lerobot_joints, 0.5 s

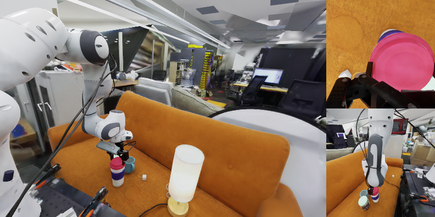R joints 8 53 0 -124 11 175 -3, 479 53 177, -5 1 -100, 1 100 1, 87. Camera -56 -428 799, 88 33 -34, 38 -92 7
{"j1.pos": 7.8, "j2.pos": 52.7, "j3.pos": 0.3, "j4.pos": -124.5, "j5.pos": 11.5, "j6.pos": 175.5, "j7.pos": -3.4, "grip.pos": 100}

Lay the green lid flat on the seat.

{"j1.pos": 8.9, "j2.pos": 46.7, "j3.pos": -0.6, "j4.pos": -127.5, "j5.pos": 10.8, "j6.pos": 172.3, "j7.pos": -4.1, "grip.pos": 100}
